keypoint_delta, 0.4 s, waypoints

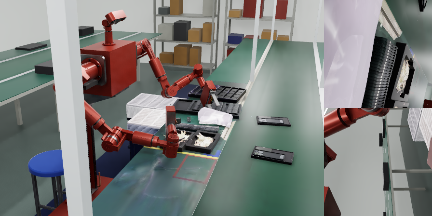R 34 689 1792, -5 0 100, 0 100 0, 71. L 322 766 2075, 28 46 -84, 14 -89 -44, 87. Camera 841, 0 34 94, 100 0 0

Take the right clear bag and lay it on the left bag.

R500500500500495500500504500 L495496509500496497498506504
